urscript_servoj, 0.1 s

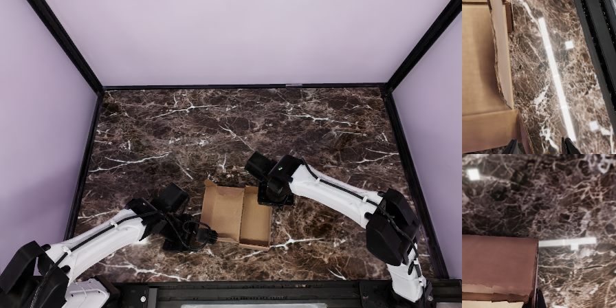R joints 54 129 103 -64 0 58, 274 -69 41, -1 0 -100, -13 -99 1, 2. L joints -39 88 44 -38 32 59, 147 166 57, -24 -49 -84, -96 22 15, 32. Camera 40 58 908, 42 0 -91, -1 -100 -1
servoj([0.9455, 2.2461, 1.7898, -1.1239, 0.0015, 1.0053]) # right
rq_move(250) # right
servoj([-0.6743, 1.5378, 0.7726, -0.6598, 0.5594, 1.0294]) # left
rq_move(165) # left

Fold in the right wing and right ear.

rq_move(255) # right
servoj([-0.6890, 1.5157, 0.7528, -0.6110, 0.5271, 1.0013]) # left
rq_move(162) # left
